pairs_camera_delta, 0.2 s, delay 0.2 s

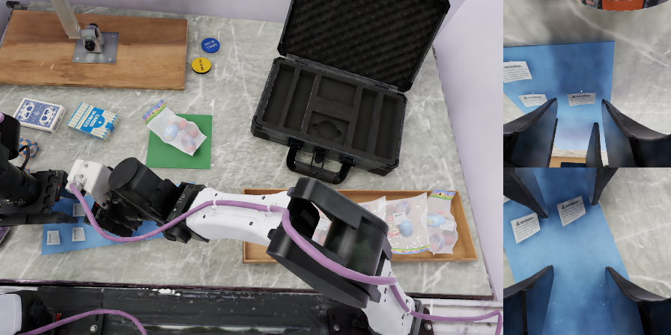R -280 87 688, -87 6 50, 18 -89 42, 52. L -358 81 679, -1 43 90, -6 -90 42, 46. Camera 707, 9 -40 -91

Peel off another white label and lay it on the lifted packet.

R: position x=+5 y=+6 z=+11 rotation rx=-0.6 ry=+2.2 rz=-1.0 grip=-1 | L: position x=+5 y=+4 z=+16 rotation rx=+1.1 ry=-0.3 rz=+0.0 grip=+1
